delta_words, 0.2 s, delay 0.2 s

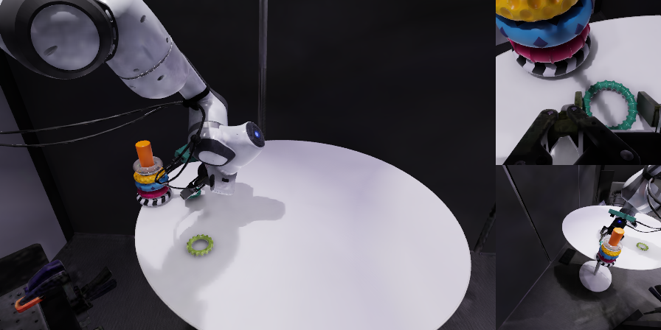R -190 525 773, -60 71 36, 50 -1 87, 64. Camera 539, -1 49 87, 100 2 0

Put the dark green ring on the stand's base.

R left 1 near 2 tipaway 0 close 34
